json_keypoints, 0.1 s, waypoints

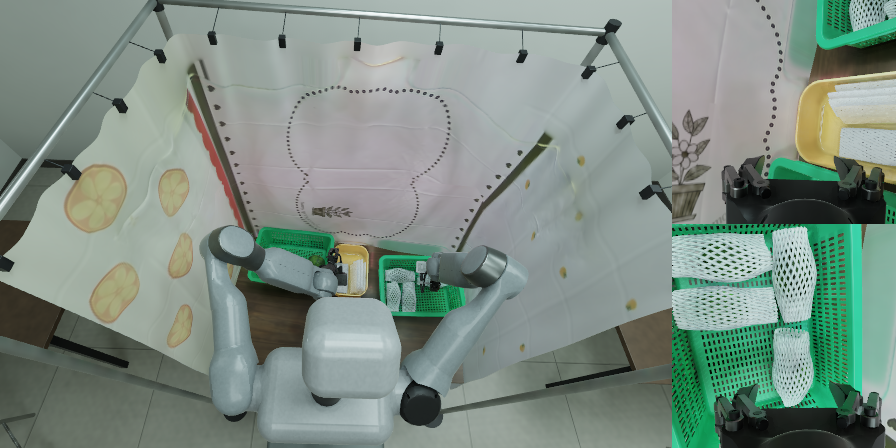R 477 -421 144, 26 -20 -95, 96 -7 28, 82. L 513 -23 214, 69 -20 -70, -72 -7 -69, 80. Camera -86 -4 1468, 52 0 -85, 3 -100 2
{"right": {"points": [445.5, -398.0, 257.7, 428.2, -418.0, 130.1, 525.5, -424.9, 158.4]}, "left": {"points": [430.4, 1.5, 297.7, 476.7, -26.7, 179.6, 548.7, -19.3, 248.1]}}

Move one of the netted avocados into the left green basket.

{"right": {"points": [467.7, -417.0, 178.0, 448.7, -437.5, 50.8, 546.2, -444.2, 77.7]}, "left": {"points": [429.7, 2.2, 297.3, 476.4, -26.0, 179.5, 547.7, -18.5, 247.5]}}
